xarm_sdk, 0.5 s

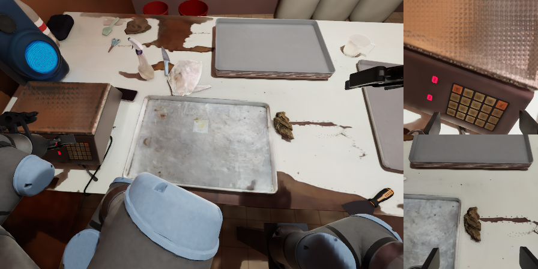R 374 -373 445, 50 -1 -87, -1 -100 1, 88. L 323 514 188, 43 9 -90, 32 -95 5, 88. Camera 83 4 773, 44 1 -90, 1 -100 -1
right.set_servo_cartesian([373.7, -373.2, 445.1, 179.4, -29.8, -0.4])
right.set_gripper_position(850)
left.set_servo_cartesian([323.1, 514.2, 188.1, 176.5, -25.7, 19.9])
left.set_gripper_position(850)

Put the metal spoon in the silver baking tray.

left.set_servo_cartesian([253.9, 517.1, 58.9, 174.1, -23.7, 32.5])
